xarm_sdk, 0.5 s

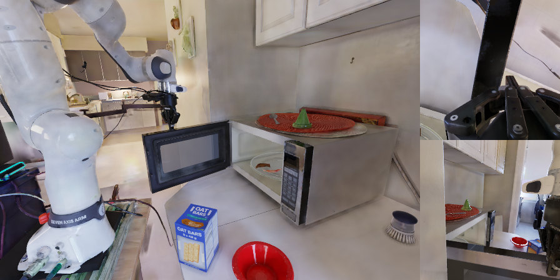R 244 413 292, 0 -1 -100, -60 80 -1, 0. Camera 301 -510 491, 13 95 -27, 99 -15 -4
arm.set_servo_cartesian([243.7, 413.4, 292.4, -179.6, -0.3, -143.2])
arm.set_gripper_position(0)

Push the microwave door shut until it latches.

arm.set_servo_cartesian([270.8, 266.6, 291.5, -180.2, 1.8, -148.9])
